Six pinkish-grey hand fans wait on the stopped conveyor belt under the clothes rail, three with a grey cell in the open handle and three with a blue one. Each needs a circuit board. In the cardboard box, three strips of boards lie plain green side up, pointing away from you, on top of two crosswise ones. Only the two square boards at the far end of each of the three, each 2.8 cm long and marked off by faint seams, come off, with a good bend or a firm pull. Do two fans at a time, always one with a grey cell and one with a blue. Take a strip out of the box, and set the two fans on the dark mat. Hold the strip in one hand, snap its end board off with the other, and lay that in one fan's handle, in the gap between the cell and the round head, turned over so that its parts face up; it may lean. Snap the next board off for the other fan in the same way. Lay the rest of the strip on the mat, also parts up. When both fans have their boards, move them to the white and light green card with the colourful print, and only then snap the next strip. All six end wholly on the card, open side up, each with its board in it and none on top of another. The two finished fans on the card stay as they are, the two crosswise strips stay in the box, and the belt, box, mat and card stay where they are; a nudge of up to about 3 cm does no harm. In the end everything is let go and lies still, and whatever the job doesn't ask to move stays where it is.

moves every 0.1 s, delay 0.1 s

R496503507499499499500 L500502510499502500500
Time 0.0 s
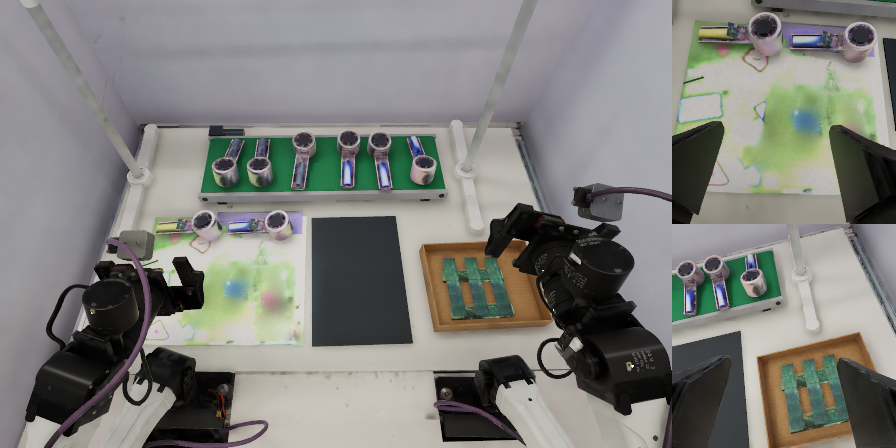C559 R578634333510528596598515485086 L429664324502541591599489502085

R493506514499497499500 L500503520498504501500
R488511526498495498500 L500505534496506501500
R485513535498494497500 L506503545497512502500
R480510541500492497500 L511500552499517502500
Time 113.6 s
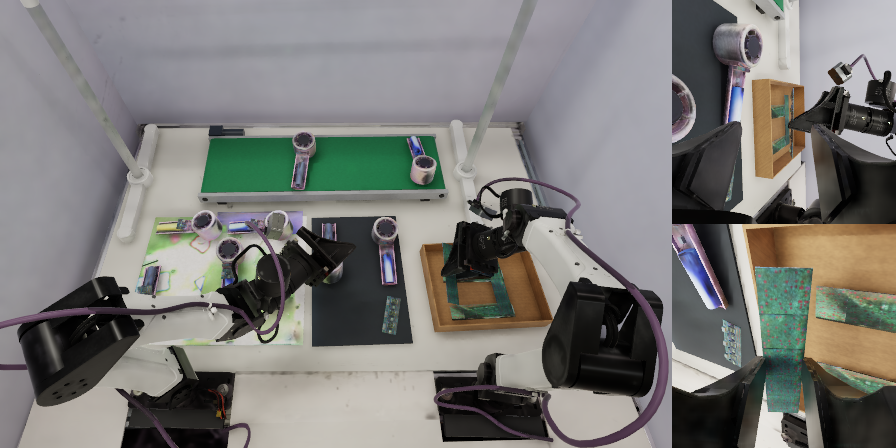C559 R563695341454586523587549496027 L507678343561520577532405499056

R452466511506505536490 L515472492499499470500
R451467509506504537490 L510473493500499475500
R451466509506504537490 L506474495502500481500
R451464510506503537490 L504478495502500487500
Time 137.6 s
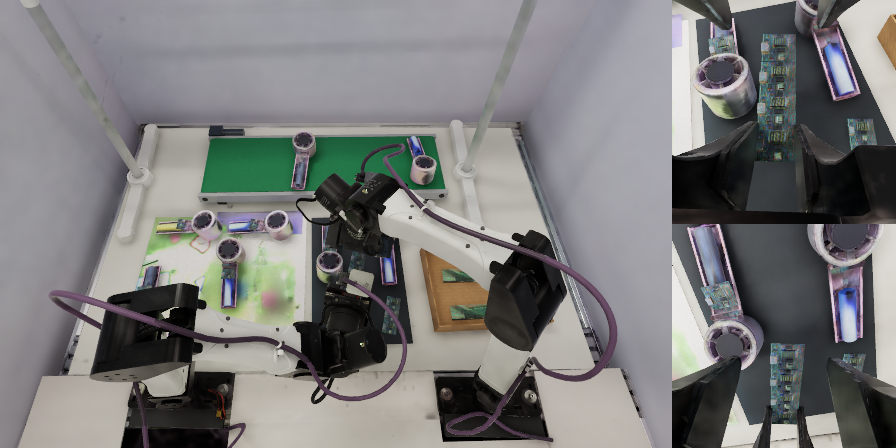C559 R515684349507590543598502480069 L511691327520529594598501478028

R502518500
R502521499
R501518499
R501517499
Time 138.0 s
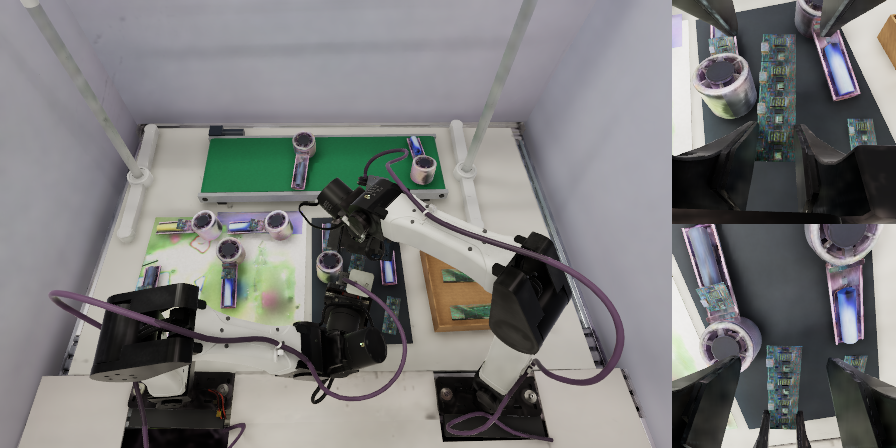C559 R515686349507590543598502480069 L511691327520529594598501478028

R501517499
R502516499
R502514499
R502511500
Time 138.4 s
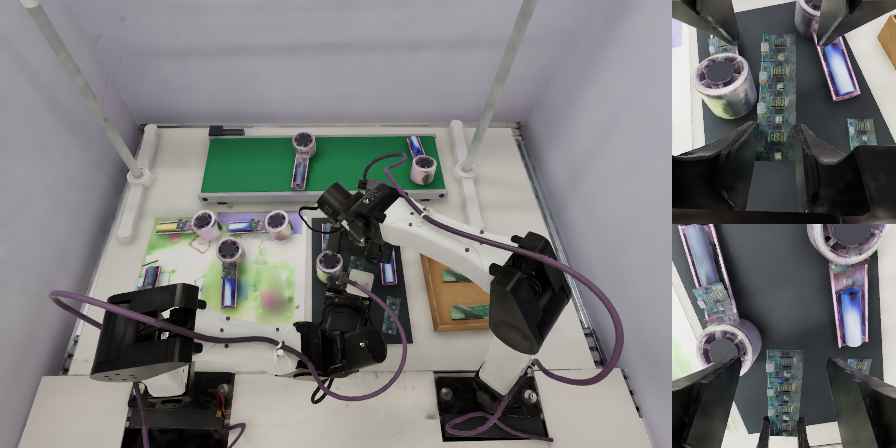C559 R515689349507590543598502480069 L511691327520529594598501478028

R503510499
R503510499
R503510499
R503509499
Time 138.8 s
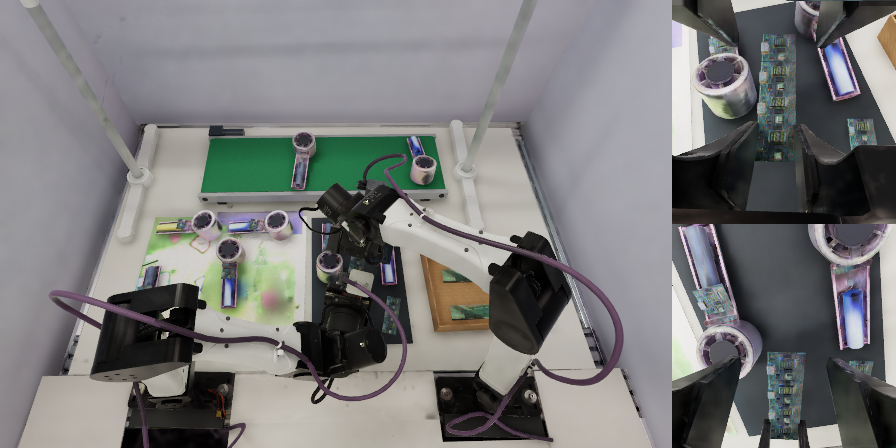C559 R515690349507590544598502480069 L511691327520529594598501478028

R501506500
R501504500
R500503500
R500503499
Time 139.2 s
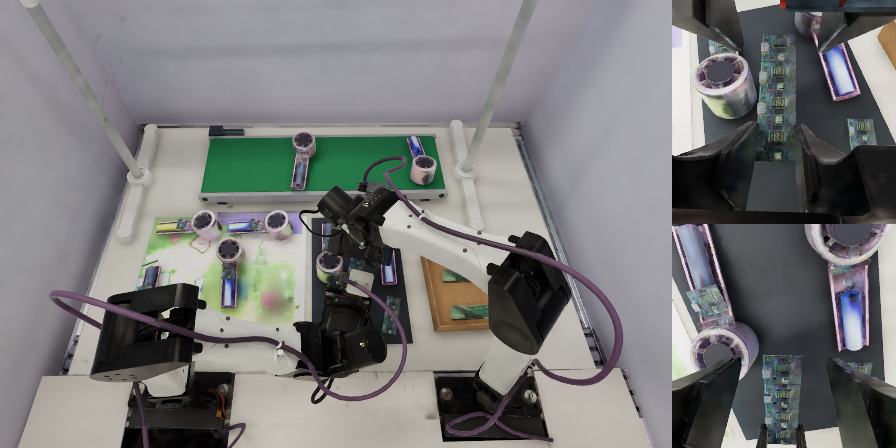C559 R516691349508589544598502479069 L511691327520529594598501478028

R500503499
R500502499
R501502500
R501502500
R501502500
R501502500
R501502500
R501502500
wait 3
